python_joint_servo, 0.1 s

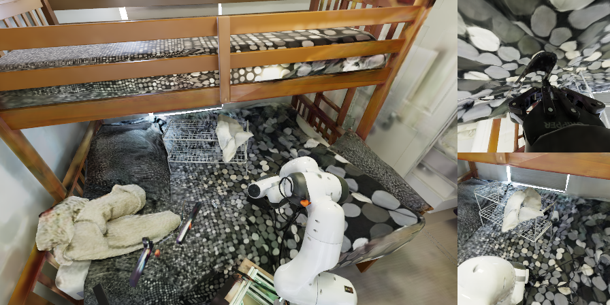R joints 23 32 20 -118 -112 147 135, 420 -515 92, 10 -70 -70, 100 9 5, 6. Camera 73 351 1192, 45 -60 -66, -81 -59 -2
arm.servo_j([0.410, 0.553, 0.347, -2.062, -1.951, 2.563, 2.350])
arm.gripper.move(0.006)

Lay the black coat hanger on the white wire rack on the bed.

arm.servo_j([0.397, 0.340, 0.387, -2.255, -1.876, 2.650, 2.308])
arm.gripper.move(0.000)
